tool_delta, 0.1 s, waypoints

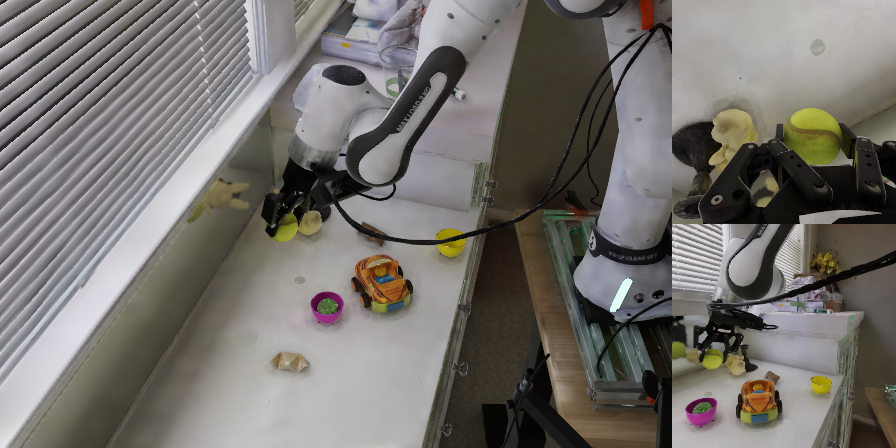R -101 884 1047, -34 94 0, -65 -23 -72, 62. Camera 959, 0 64 77, 100 0 0

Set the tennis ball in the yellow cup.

R533468451508509503461
